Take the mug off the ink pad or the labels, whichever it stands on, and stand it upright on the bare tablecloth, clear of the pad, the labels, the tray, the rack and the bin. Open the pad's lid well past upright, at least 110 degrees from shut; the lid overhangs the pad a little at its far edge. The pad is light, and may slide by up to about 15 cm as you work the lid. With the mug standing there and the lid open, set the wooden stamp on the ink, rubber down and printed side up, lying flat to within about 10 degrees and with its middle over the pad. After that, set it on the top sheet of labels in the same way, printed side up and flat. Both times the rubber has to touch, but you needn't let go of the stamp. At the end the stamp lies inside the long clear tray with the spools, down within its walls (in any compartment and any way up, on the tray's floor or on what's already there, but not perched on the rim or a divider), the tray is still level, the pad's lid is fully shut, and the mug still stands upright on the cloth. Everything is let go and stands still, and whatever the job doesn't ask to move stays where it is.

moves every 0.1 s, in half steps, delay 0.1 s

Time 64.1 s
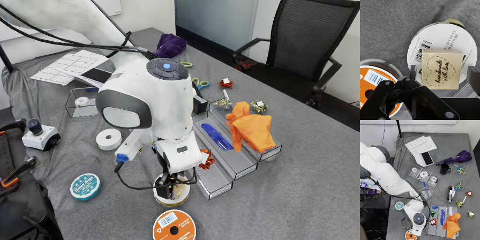C541 R493635339501600500542499591067e401497353

R498500500500500502460
R498500500500500502460
R498500500500500502460
R498500500500500502460
R498500500500500502460
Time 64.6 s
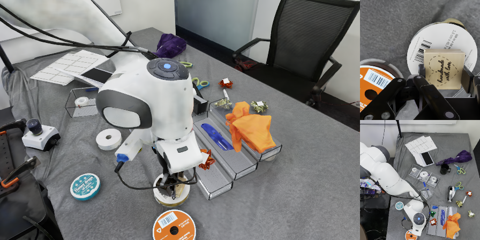C541 R493635339501600500542499591050e401497353

hold
hold
hold
hold
R498470498
R498440498
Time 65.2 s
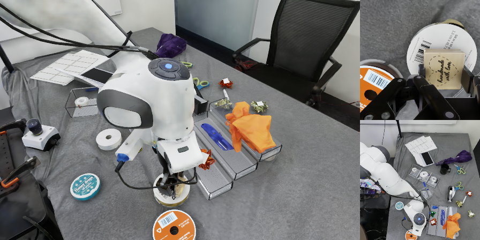C541 R493635339500600501542499591050e401496353

R498394498
R496354498
R488328505
R479318513
R457340546
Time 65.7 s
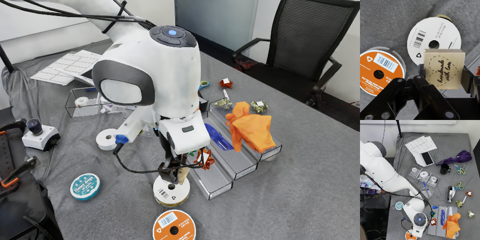C541 R496617339500600502541498591050e396489353

R436366576494502500490
R425416592492504500490
R418454596492504500490
R419478588494504500490
R437490557494506498490
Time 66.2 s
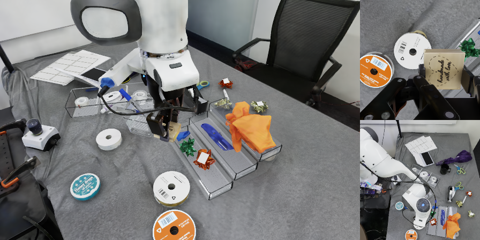C541 R489598354500600502540498592050e384477356

R443492553494506496490
R447492557494506494490
R444490569494504494490
R453490559494504494490
R450488563494504494490
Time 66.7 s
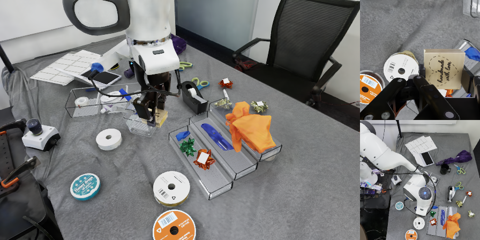C541 R481598367498600501540500591050e378474359

R450488565496504494490
R446488573496504494490
R455490560496504492490
R452490561496504492490
R450490565496504492490
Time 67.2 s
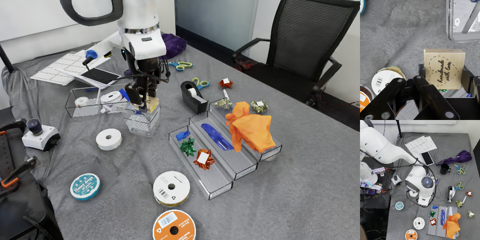C541 R474598380498600501540500591050e374472362

R446490573496504492490
R455490560496504494490
R452490561496504494490
R452490563496504492490
R448490571496504492490
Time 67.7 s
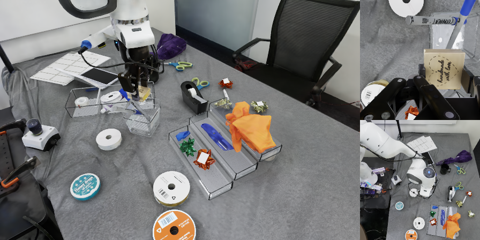C541 R468598394498600500541501591050e371470365

R457490558496502492490
R454490562498502492490
R454490564498504492490
R450490571498504492490
R457490556498504492490
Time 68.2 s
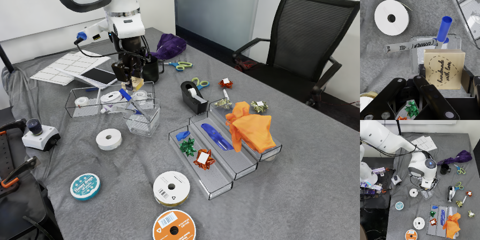C541 R461598407499600500541501591050e368470368

R457490560498504492490
R454492562496504492490
R452492571496504492490
R459492558498502492490
R458492562498502492490
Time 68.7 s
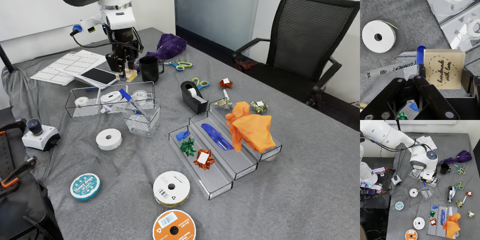C541 R454598421499600499541501591050e366469371

R460492564498504492490
R458492572498504492490
R467492560498504492490
R466492564498504492490
R468494568498504492490
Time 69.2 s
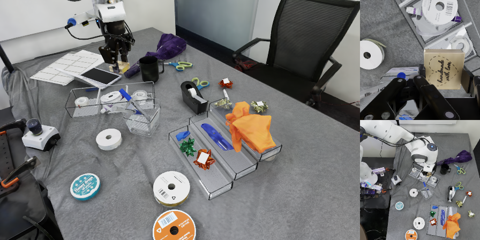C541 R446597433500600499540501591050e364469374

R464496578498504494490
R472498565498502494490
R470500568496502494490
R470502570496504494490
R465502580496504496490
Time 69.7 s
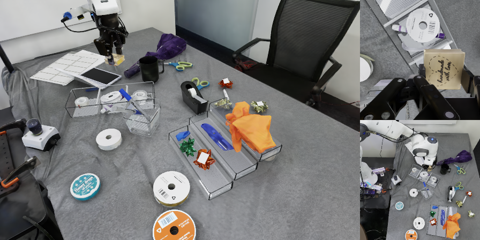C541 R439596446501600500540500592050e363470377

R470502564496504496490
R468502566496504496490
R466502568494504496490
R462502576494504496490
R468500564496504496490
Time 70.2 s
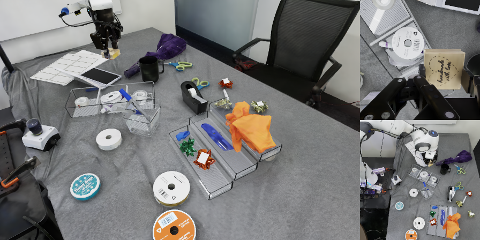C541 R432596459501600499541500591050e363472382

R464502564496504496490
R460502564496504496490
R452500571496504494490
R461500558496502494490
R453500559496502494490
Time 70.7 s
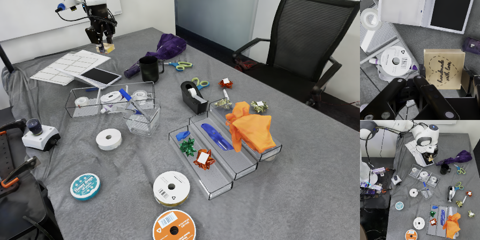C541 R424596472502600499541500591050e362474387

R449500559496504496490
R442500565496504496490
R453500551496504496490
R449502553496504494490
R447502553496504494490
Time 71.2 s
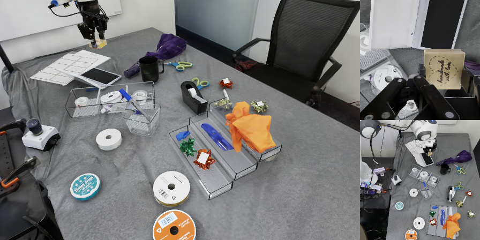C541 R414596483501600499540501591050e360476391

R438502561496504494490
R449500549496504494490
R449510551496504494490
R447522551496504494490
R443532557498504494490
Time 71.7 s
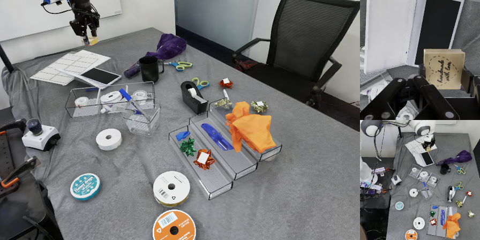C541 R403597492502600498541501591050e358478396

R449554551498504494490
R459574544498502494490
R476576535500502494490
R493586526502504494490
R501590520502504492490
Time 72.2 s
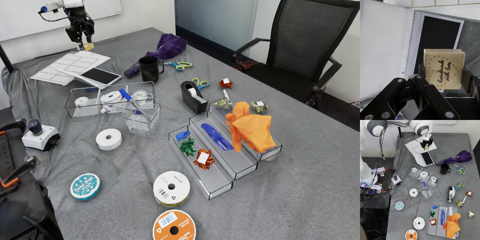C541 R394608498501600496540503591050e357484403

R505582516502504492490
R505576514502502492490
R505566514502502492490
R505556514502502492490
R505546514502502492490
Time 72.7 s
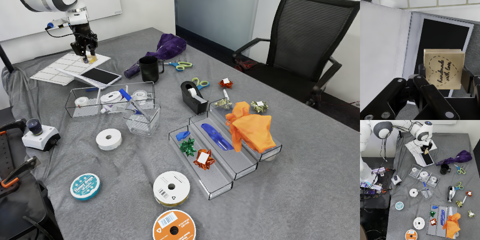C541 R394623499501600495541504591050e360491408

R505536514504502492490
R505524514504502492490
R503520514504502492490
R503516512502502492490
R503518512502502492490
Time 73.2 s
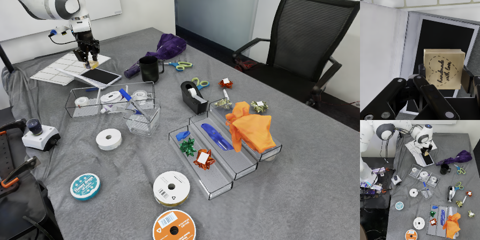C541 R394629499501600496541504591050e361495411

R503520512502502492490
R503520512503502490490
R503518512503502490490
R501510510503502490490
R501504510504502492490
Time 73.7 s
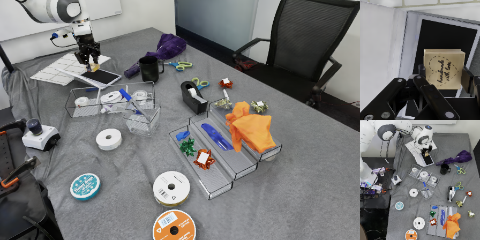C541 R394632499501600495541504591050e361497412

R501500510504502492490
R503500510502502492490
R502500508502502492490
R500500506502502494490
R500500504
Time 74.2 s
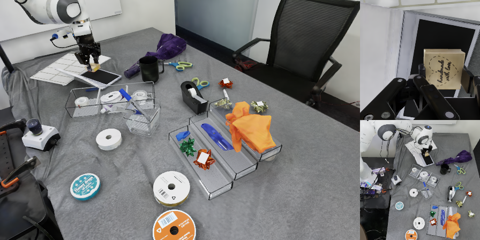C541 R394633500503600496542502591050e361497412

hold
hold
R500500496
hold
hold
